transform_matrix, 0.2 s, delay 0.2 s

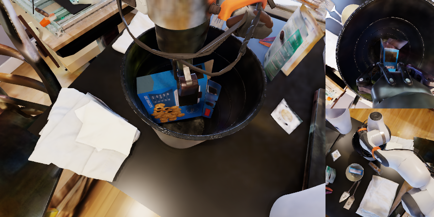R 697 -218 224, 8 9 -99, 77 -64 0, 40. Camera 808 -414 537, -29 35 -89, 75 66 2
matrix: 0.634 0.769 0.080 0.697 0.763 -0.639 0.095 -0.218 0.124 0.001 -0.992 0.224; gripper: 0.040

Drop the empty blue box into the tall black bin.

gripper: 0.062
